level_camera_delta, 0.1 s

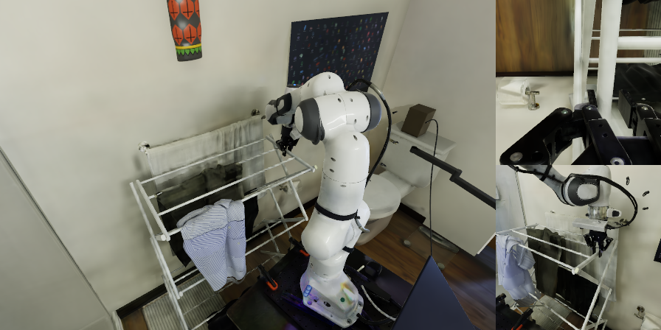R 193 730 1087, -1 100 3, -83 1 -56, 25. Camera 964, 0 60 80, 100 0 0

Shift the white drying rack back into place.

R498507486496499499539
